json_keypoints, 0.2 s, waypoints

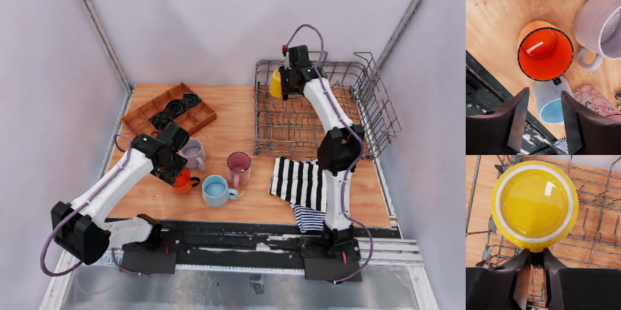R 559 -162 194, 71 13 -70, 20 -98 2, 12. L 196 220 146, 30 15 -94, 87 -45 21, 43. Camera -199 11 928, 52 3 -85, 4 -100 -1
{"right": {"points": [474.2, -177.5, 277.5, 555.7, -145.9, 193.7, 562.2, -177.6, 194.3]}, "left": {"points": [159.4, 202.4, 258.6, 223.2, 206.0, 152.2, 168.1, 234.3, 139.0]}}

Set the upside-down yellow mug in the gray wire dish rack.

{"right": {"points": [472.4, -180.1, 281.4, 555.4, -154.6, 198.0, 559.4, -174.1, 198.4]}, "left": {"points": [156.7, 210.0, 236.3, 205.7, 235.1, 125.2, 149.8, 262.8, 124.3]}}
